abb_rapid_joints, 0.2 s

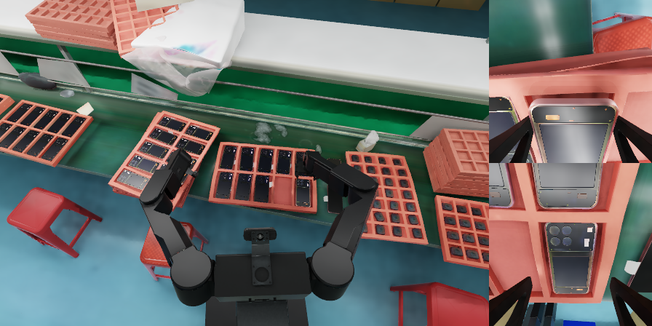R joints -76 34 100 -66 -104 -39 69, 529 -277 103, -9 1 -100, -15 -99 0, 81. L joints 70 -31 -77 47 -64 -78 44, 560 370 107, 1 7 -100, -91 41 2, 76. Camera -149 40 1312, 54 0 -84, -3 -100 -2
T_ROB_R: MoveAbsJ [-76.3,34.3,100.0,-66.0,-103.7,-38.6,68.7], vmax, fine, tool0;
T_ROB_R: g_MoveTo 81.3;
T_ROB_L: MoveAbsJ [70.5,-30.9,-76.8,47.2,-63.5,-78.2,44.2], vmax, fine, tool0;
T_ROB_L: g_MoveTo 76.2;

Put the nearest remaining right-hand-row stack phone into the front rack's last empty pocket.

T_ROB_L: MoveAbsJ [72.3,-32.3,-76.8,49.4,-63.6,-78.6,44.3], vmax, fine, tool0;
T_ROB_L: g_MoveTo 36.0;
